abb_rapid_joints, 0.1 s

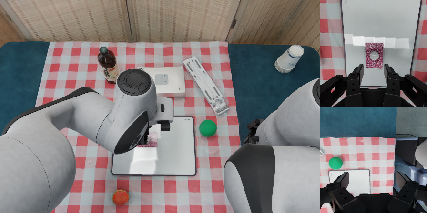R joints -1 -40 0 -154 -1 112 45, 324 -257 296, -4 -1 -100, -100 1 4, 85. L joints -15 9 -12 -135 4 144 13, 452 14 126, 0 0 -100, -100 -2 0, 39. Camera 215 -38 879, 39 0 -92, 0 -100 0
T_ROB_R: MoveAbsJ [-0.8,-40.1,-0.1,-154.1,-0.6,112.1,45.1], vmax, fine, tool0;
T_ROB_R: g_MoveTo 84.9;
T_ROB_L: MoveAbsJ [-15.1,8.6,-12.1,-135.2,3.6,143.6,13.5], vmax, fine, tool0;
T_ROB_L: g_MoveTo 39.1;

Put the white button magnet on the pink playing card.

T_ROB_L: MoveAbsJ [-14.8,7.7,-12.2,-135.0,2.7,142.4,14.5], vmax, fine, tool0;
T_ROB_L: g_MoveTo 38.7;
